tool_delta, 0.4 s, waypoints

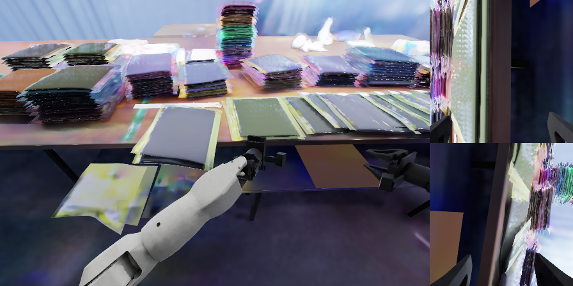R 514 446 394, -40 34 85, -15 -94 31, 54. L 174 494 498, 45 39 80, 2 90 -44, 83. Base. Head 0 44. Camera 513, -1 68 73, 100 2 0

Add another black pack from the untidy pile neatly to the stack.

R500500500500500500501 L509498541501496501505 B500500500
